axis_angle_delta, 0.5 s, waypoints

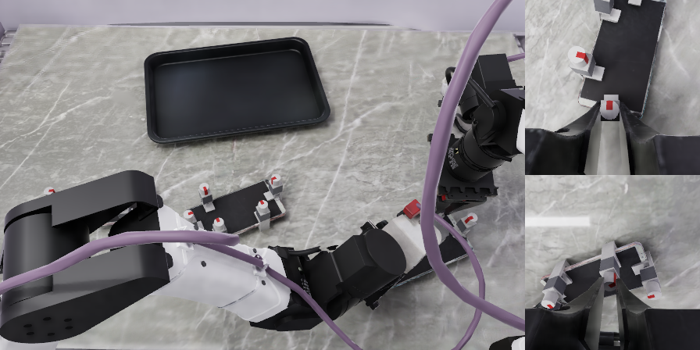R 269 -269 77, 29 4 -96, -1 -100 -5, 14. L 189 -178 45, 57 -66 -49, -79 -60 -11, 16. Camera -116 2 711, 57 0 -82, 0 -100 0

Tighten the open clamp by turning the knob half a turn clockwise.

right position: -1.0 -0.5 -1.3; rotation: 0.11 0.06 -0.99 69.7; gripper: 0.7
left position: 0.0 0.0 0.0; rotation: -0.45 0.65 0.61 0.3; gripper: 0.0
